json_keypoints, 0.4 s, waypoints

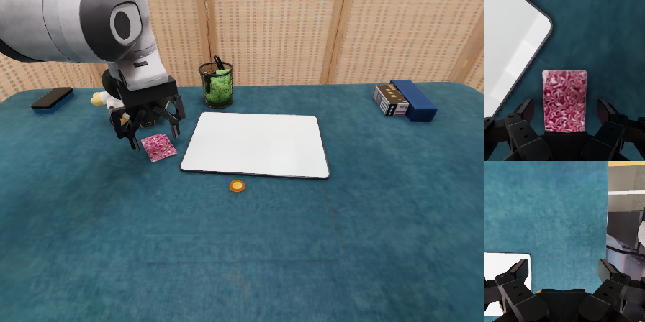R 337 -255 310, 2 1 -100, -100 0 -2, 85. L 555 205 24, 0 0 -100, -57 82 0, 78. Camera 107 -14 368, 75 5 -66, 6 -100 -1
{"right": {"points": [334.9, -255.3, 430.2, 389.4, -254.8, 311.1, 284.5, -254.5, 309.3]}, "left": {"points": [555.2, 204.9, 143.6, 527.2, 245.6, 23.8, 582.9, 165.2, 23.4]}}

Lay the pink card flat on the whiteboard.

{"left": {"points": [554.2, 203.8, 133.5, 528.0, 242.4, 13.6, 581.5, 166.4, 13.5]}}
